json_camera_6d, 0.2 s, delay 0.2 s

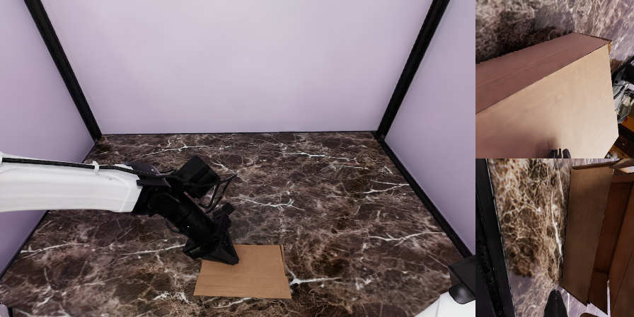R 22 307 444, -3 4 100, -1 -100 4, 0. L -11 210 516, 65 72 26, 73 -49 -48, 0. Camera 580, -1 -76 -65
{"right": {"position": [0.022, 0.307, 0.444], "rotation": [-0.999, 0.006, -0.033, -0.008, -0.999, 0.044], "gripper": 0.000}, "left": {"position": [-0.011, 0.210, 0.516], "rotation": [0.216, -0.497, 0.840, 0.728, -0.491, -0.478], "gripper": 0.000}}

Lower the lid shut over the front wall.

{"right": {"position": [0.019, 0.297, 0.423], "rotation": [-0.998, -0.037, -0.052, 0.031, -0.993, 0.115], "gripper": 0.000}, "left": {"position": [-0.010, 0.218, 0.523], "rotation": [0.175, -0.540, 0.823, 0.738, -0.482, -0.473], "gripper": 0.000}}
